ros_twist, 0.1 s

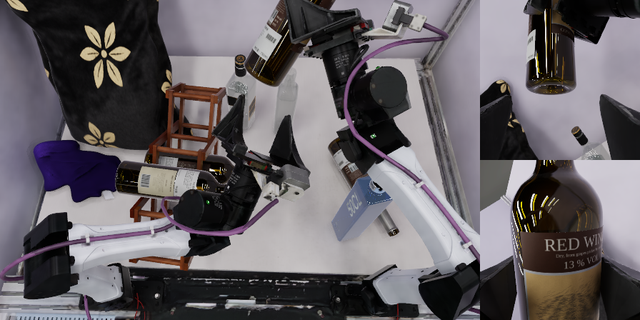R 381 -86 554, 83 28 48, 56 -44 -70, 74. L 235 -30 457, 76 -39 52, -3 -82 -57, 84. Camera -120 -7 981, 45 3 -89, 2 -100 -2

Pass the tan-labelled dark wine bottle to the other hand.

right_twist: {linear: {x: 0.000, y: 0.000, z: 0.000}, angular: {x: 0.00, y: 0.00, z: 0.00}}
right_gripper: {position: 0.033}
left_twist: {linear: {x: 0.000, y: 0.000, z: 0.000}, angular: {x: 0.00, y: 0.00, z: 0.00}}
left_gripper: {position: 0.084}
